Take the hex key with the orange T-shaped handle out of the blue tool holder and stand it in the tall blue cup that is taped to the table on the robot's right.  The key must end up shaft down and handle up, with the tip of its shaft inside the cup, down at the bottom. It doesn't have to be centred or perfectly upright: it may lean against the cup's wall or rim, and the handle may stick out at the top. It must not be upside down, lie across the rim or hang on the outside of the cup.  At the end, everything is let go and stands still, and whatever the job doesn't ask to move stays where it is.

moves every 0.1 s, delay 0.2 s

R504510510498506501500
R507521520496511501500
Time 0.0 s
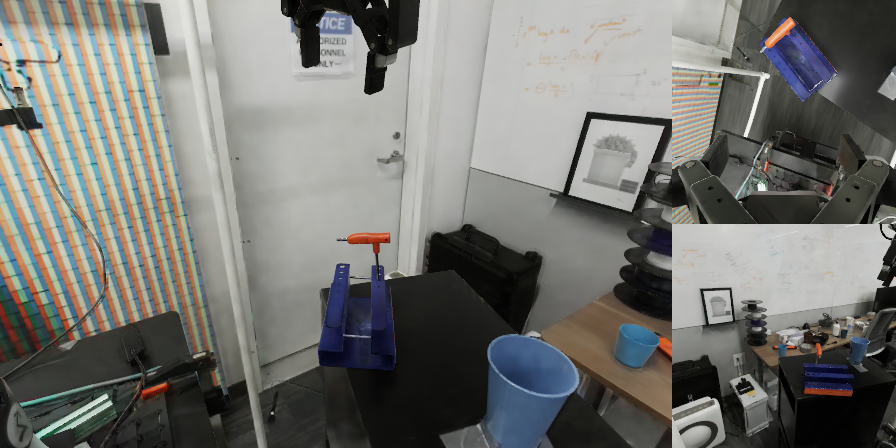C524 R502506347495595531568526432088e398436272

R508523522496512501500
R510528527495514502500
R512530529494516502500
R512529527495516502500
R513531528494517502500
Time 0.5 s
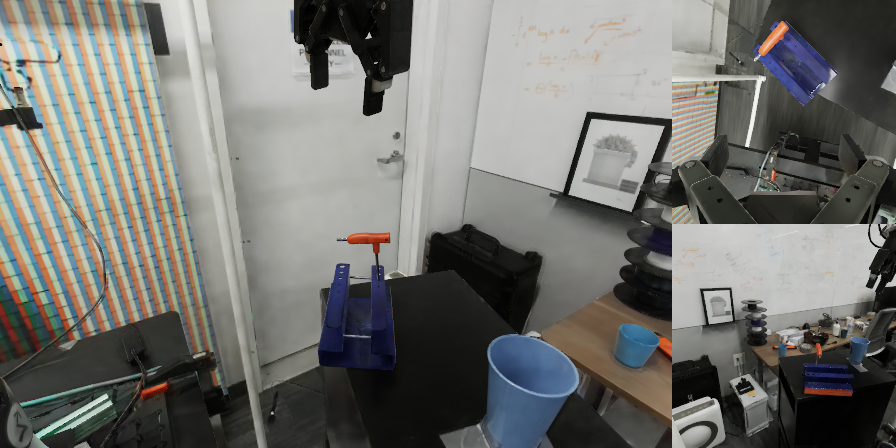C524 R503513354498596527558523422088e402435277

R514533528494518502500
R514531525494517501500
R515532526494517501500
R517532526493518501500
R517529523493517501500
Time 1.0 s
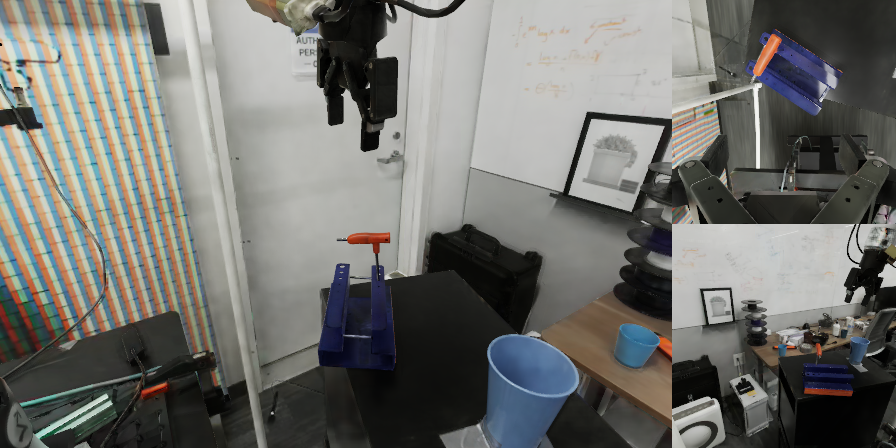C524 R506527366500598520538519409088e411432287

R519530525493517501500
R520532526493518501500
R519530525493517501500
R519533525493517501500
R519535526493518502500
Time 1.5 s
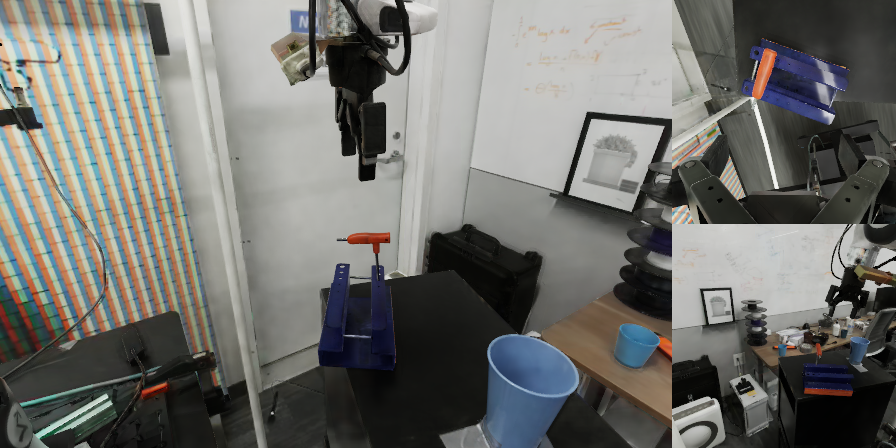C524 R509540375501599512517512402088e422432296

R518532524494516501500
R518533522494516501500
R517531519494515501500
R515528517495514501500
R513524516496512501500
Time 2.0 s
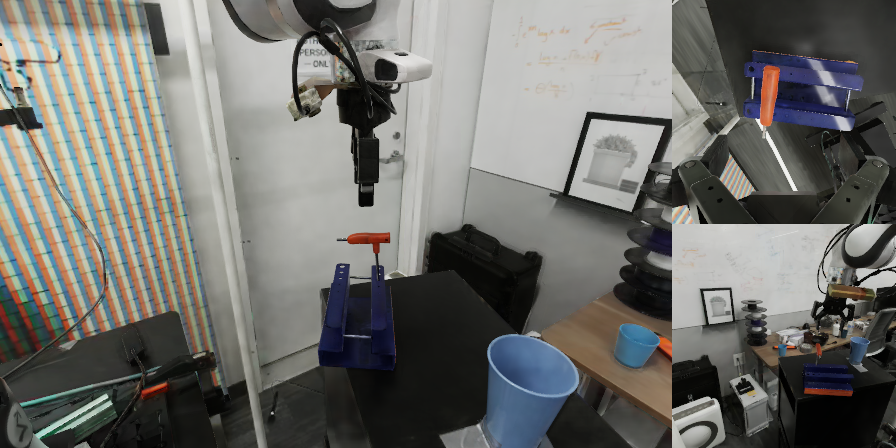C524 R511551382500600505498505400088e432433304

R511515512497508500500
R510512510498505500500
R508510508498503499500
R507509507498503499500
R506509506499502499500
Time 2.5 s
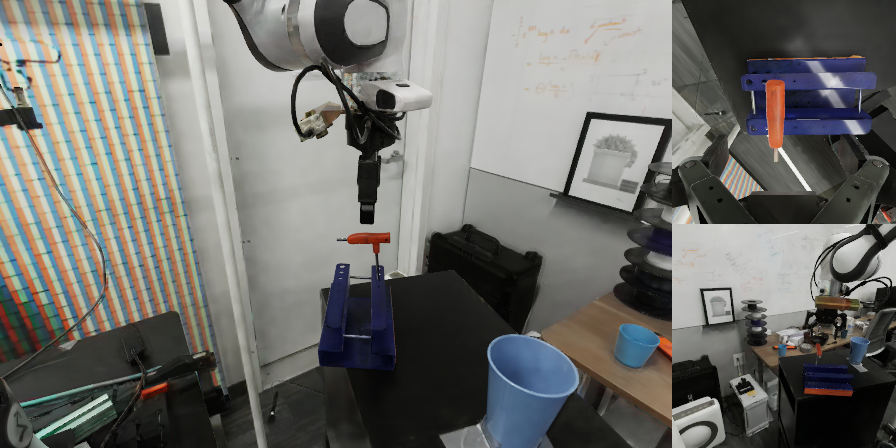C524 R513559385499600502488502401088e440436310

R506508506499502499500
R506508506
R506508506499502499500
R506506506
R505504505
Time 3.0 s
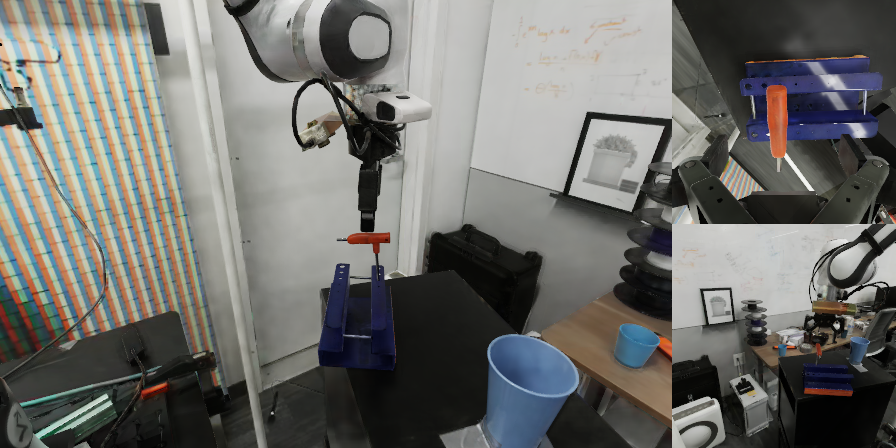C524 R514563386498600501485501401088e442437312

R505501504
R505499504
R505498504
R505498504
R504499503
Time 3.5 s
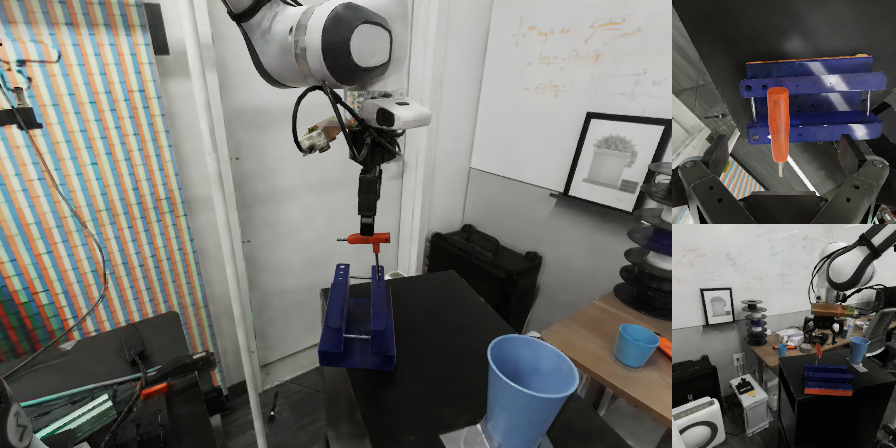C524 R514564386499600501485501401088e443438312

R503500502
hold
hold
hold
hold
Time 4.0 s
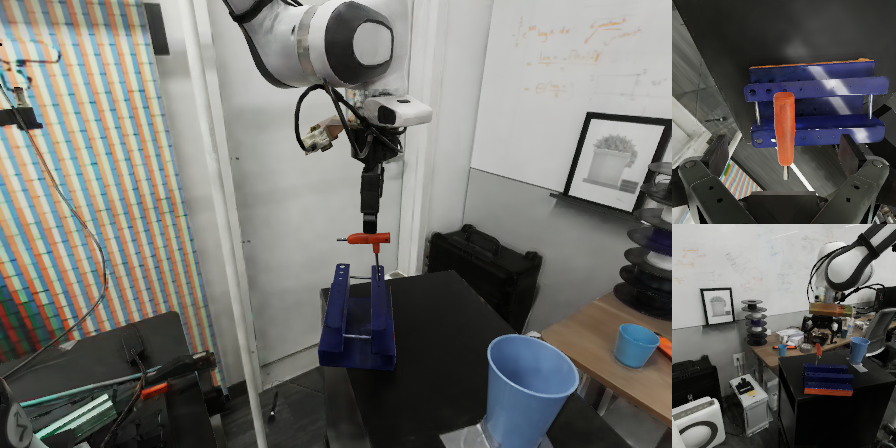C524 R515564387500600501485500401088e444438313

hold
hold
R499510499499500500484
R499520499499500500484
R499526500500500500472
R500528500500501500481
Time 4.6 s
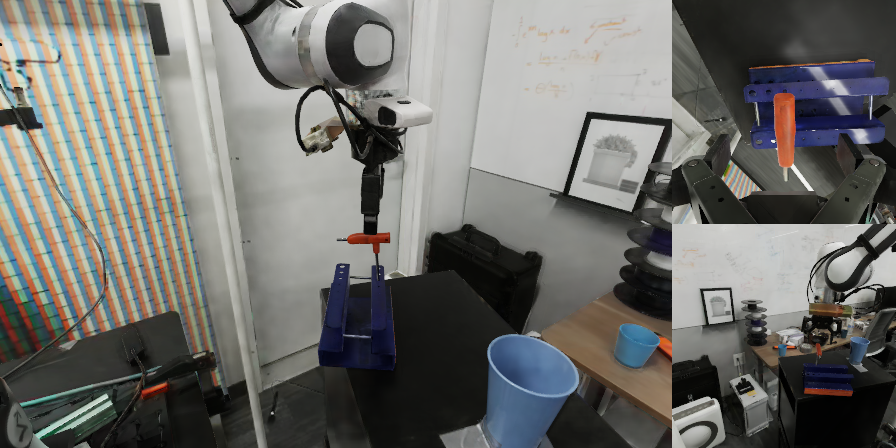C524 R515566387499600500485499401074e445439314

R500520500501501500460
R500511499501500499460
R500504499501500499460
R500500498501500499460
R500499498500500499461
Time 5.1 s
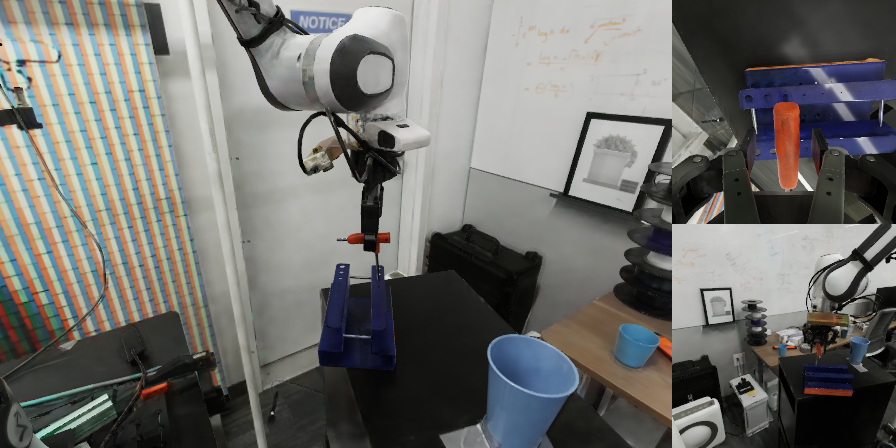C524 R515572388499600500484499401039e448440316

R500499498500500499470
R499499498500500499479
R499499498500500499481
R499499498501500499481
R499499498501500499481
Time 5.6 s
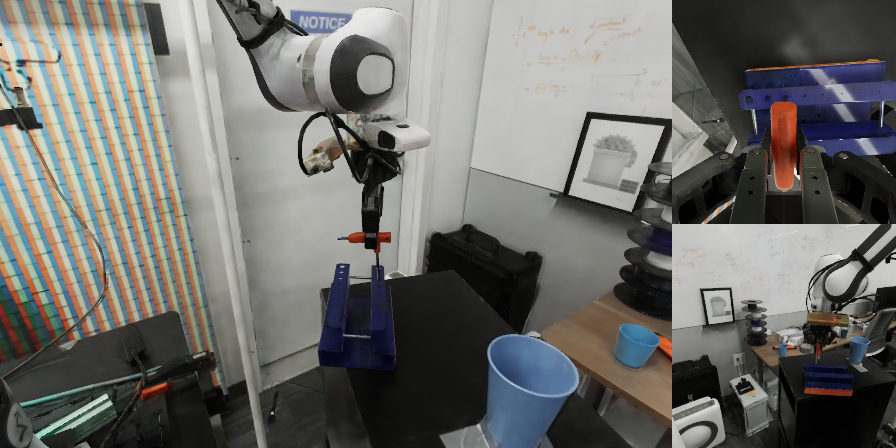C524 R515572388499600500484499401019e448440316

R499499498
R499499498
R500499498
R500499498
R499494498
